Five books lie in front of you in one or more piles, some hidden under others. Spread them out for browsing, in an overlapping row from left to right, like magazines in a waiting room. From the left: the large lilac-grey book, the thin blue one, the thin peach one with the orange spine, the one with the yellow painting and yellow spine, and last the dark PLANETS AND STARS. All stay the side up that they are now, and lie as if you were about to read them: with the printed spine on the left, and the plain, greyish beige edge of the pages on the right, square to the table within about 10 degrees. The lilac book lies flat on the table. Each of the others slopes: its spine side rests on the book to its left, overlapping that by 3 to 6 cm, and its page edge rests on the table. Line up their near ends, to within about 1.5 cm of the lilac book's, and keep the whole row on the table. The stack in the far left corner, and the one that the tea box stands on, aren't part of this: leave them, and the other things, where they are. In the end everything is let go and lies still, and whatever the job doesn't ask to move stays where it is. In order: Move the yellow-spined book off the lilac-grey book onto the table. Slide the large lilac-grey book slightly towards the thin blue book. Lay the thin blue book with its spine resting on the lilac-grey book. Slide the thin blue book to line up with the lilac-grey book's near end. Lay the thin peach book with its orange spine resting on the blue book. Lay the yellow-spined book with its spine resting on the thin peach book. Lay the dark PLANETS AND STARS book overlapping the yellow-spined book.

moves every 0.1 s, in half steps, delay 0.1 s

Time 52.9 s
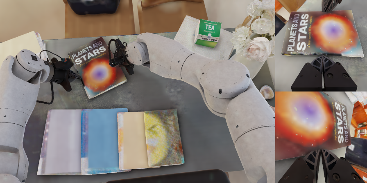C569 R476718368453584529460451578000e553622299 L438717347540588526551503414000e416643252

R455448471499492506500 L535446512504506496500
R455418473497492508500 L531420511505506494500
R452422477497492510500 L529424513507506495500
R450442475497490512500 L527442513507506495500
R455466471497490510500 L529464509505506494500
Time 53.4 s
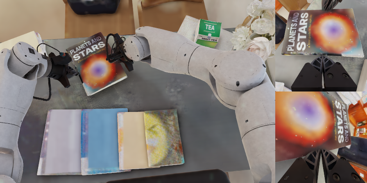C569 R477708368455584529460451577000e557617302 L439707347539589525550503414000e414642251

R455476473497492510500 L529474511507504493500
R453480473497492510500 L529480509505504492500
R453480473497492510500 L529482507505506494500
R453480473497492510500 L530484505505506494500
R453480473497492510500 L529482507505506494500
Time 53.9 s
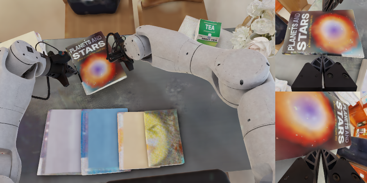C569 R477707368455584529460451577000e558616302 L439706347539588526550504414000e413642251

R453480473497492510500 L529484507503506494500
R453480473497492510500 L529484507503504492500
R453480473497492510500 L529484509505504492500
R452480475497492510500 L529484507505504494500
R452480475497492510500 L532486505503506494500
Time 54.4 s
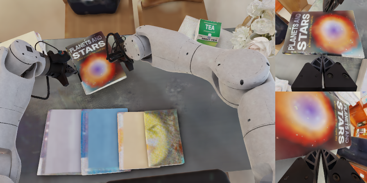C569 R477707368455584529460451577000e559616302 L438705347539588526551503414000e413642251

R452480475497492510500 L532486505505506494500
R463478466497492510500 L540482500505506492500
R472476457497494510500 L551480493505508492500
R498470439497498512500 L573474477505510492500
R518466423497498512500 L591470461505514492500
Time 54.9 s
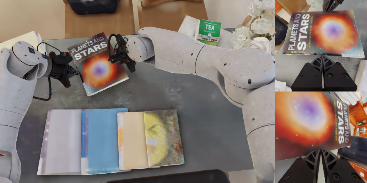C569 R482706364455584531462451579000e567615301 L443704345539588526549504413000e413642248

R537464411495500514500 L608466447503516490500
R546462404495500514500 L613466437503516490500
R553464401495500514500 L617468434503518490500e495508467
R552464403497502514500 L615472434503518490500e497506474
R554470403497502514500 L616478432503520492500
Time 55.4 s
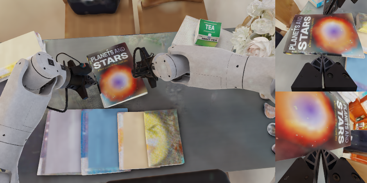C569 R505702347455583534472451583000e594611293 L464699331544587523541504409000e412645240

R554474403497502512500 L616480430501518492500
R556482403497502512500 L618484430501518492500
R558488404497502512500 L618484430503518490500
R558490404497504514500 L618484430503518490500
R556488403497504514500 L614484429501518492500
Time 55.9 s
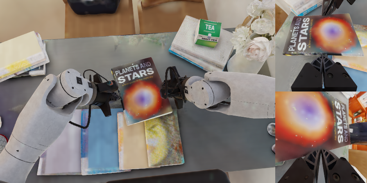C569 R529701328456581538482450585000e616606274 L487698315547586519531504405000e415649236

R558488404497504512500 L616484430501518490500
R556486407497504514500 L616484430503518490500e546532487
R556492407497504514500 L614490429501516492500e552534485
R557498411499506512500 L618492426499516490500
R553508413499506514500 L616500428501518490500
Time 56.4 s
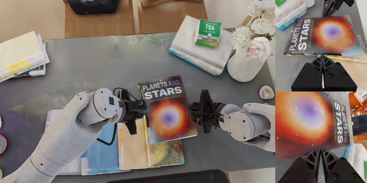C569 R553703308457580541491451587000e629599250 L511698300551585514521504402000e424655233

R551514415497504514500 L612506429501518490500
R542522422497504514500 L606514433499516490500e563528474
R533528435499504512500 L597522438499514492500e568528467
R509530457499500510500 L571524451497510492500
R486526476499496510500 L547522469497508492500
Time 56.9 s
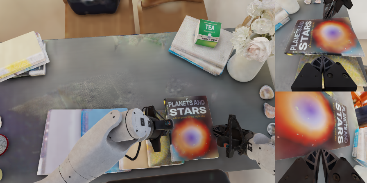C569 R573713291459580544500452588000e631594237 L530706287553584510512504401000e435660229

R471514493501494512500 L524516484499504494500
R470506497501494512500 L518506486499504494500
R484502500501496510500 L509500491499504494500e514504477
R498500502501496508500 L496502496499504494500e510504477
R510498503501498506500 L488496495
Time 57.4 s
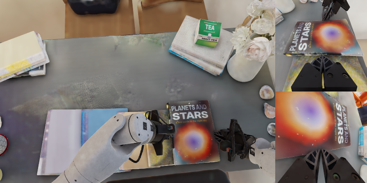C569 R573717290454578543500452588000e631596240 L530710287556583509510504401000e438661225

R521498506 L477494494
R519500506 L482496496
R510500505 L494500497
R502498502
R502498502
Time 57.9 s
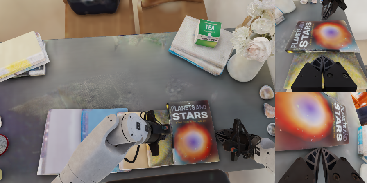C569 R576717291453577543500451587000e631595238 L527709286556582508509503400000e435660223

R502498504
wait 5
R504494502498500500500 L487494505
R508490503 L475490507502500502500
R511474511496498500500 L444480520506498503500
R517462514492498499500 L420470530506498503500
R526448525492500497500 L393464539508498505500
R528444525490498497500 L379456546509500507500e436468493
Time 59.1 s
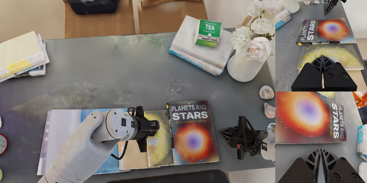C569 R580711291454581535498459591000e631591232 L512702291556582511509507401000e427656222

R527440527492498499500 L370454547509498507500
R529440527492498499500 L375454545510498505500
R532442525490498497540 L373456545509498507540
R529442527492498497540 L372456547509498507540e430442499
R528440525492498499540 L373454545510498505540e430436499
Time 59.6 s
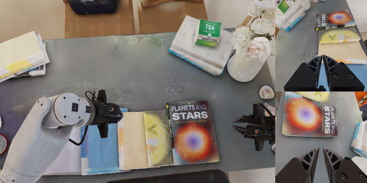C569 R588697295454586524494470595032e630587223 L481690302553583517509515401032e411646221

R532442523490500497540 L364456548509496509540
R534442526490500497540 L368456547509496509540
R532442525490498497528 L373456545509498507530
R530450525492498497512 L385462540508498505514e453436503
R524456523494498499500 L400466536506496505500e455434505
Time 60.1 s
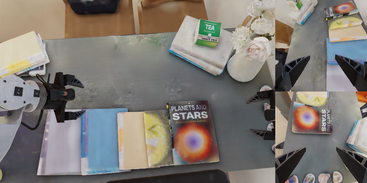C569 R596683299456589513492481598089e630586221 L450678313550583524508524403090e399634221

R514470516 L425476526503498506500
R509480513500500500500 L454484517
R503490506 L479492510e488478501
R499496506 L491496505e490482499
R498498504 L496500502
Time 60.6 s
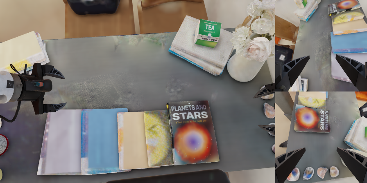C569 R599679301456589511491483598089e630587222 L439674317548584526508525404090e394625222

R498498504
R498498504
R498498504
hold
hold
hold
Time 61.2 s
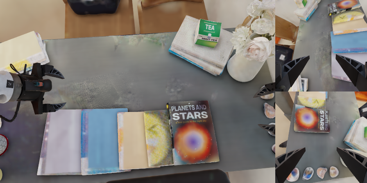C569 R598679301456589512491483598089e630587222 L440674317548584526508525404090e393625222

hold
hold
hold
hold
hold
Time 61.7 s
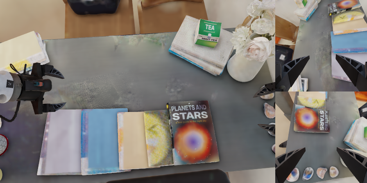C569 R598679301456589512492483598089e630587222 L439674317548584526508525404090e393625222

hold
hold
hold
hold
hold
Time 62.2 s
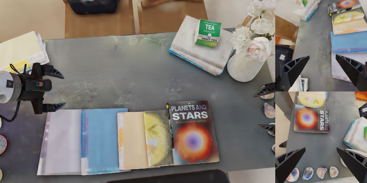C569 R598679301456589512492483598089e630587222 L439674317548584526508525404090e393625222

done
